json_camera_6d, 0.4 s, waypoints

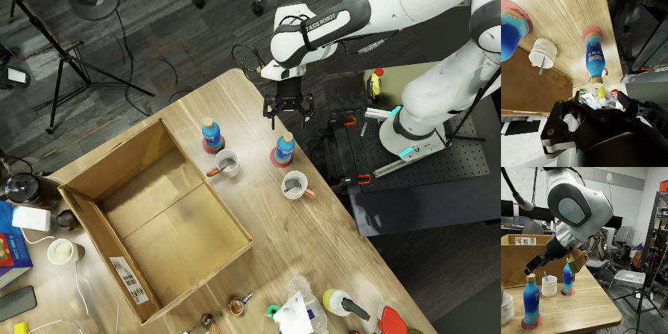R 115 -117 1062, 3 86 51, 100 -3 -1, 84. Camera 1233, 0 -27 -96
{"arm": {"position": [0.115, -0.117, 1.062], "rotation": [-0.013, -0.511, 0.860, 0.999, -0.034, -0.005], "gripper": 0.084}}

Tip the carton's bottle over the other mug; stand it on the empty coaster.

{"arm": {"position": [0.114, -0.118, 1.056], "rotation": [-0.005, -0.511, 0.860, 0.999, -0.029, -0.012], "gripper": 0.084}}
